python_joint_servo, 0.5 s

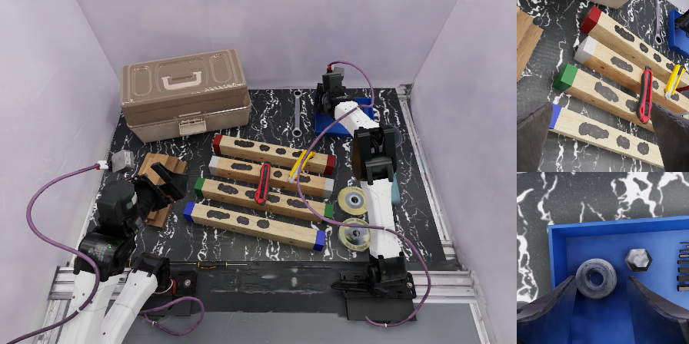R joints 10 148 123 -15 12 13, 650 -220 31, 77 -8 -63, -13 -99 -3, 48. L joints -14 23 43 -41 -5 -36, 198 250 253, 92 -14 -36, 7 -85 52, 91. Camera -179 11 947, 51 2 -86, 1 -100 -2
right.servo_j([0.175, 2.590, 2.139, -0.260, 0.215, 0.233])
right.gripper.move(0.048)
left.servo_j([-0.244, 0.399, 0.749, -0.722, -0.081, -0.622])
left.gripper.move(0.091)

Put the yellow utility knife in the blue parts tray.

right.servo_j([0.225, 2.373, 2.107, -0.487, 0.275, 0.321])
right.gripper.move(0.060)
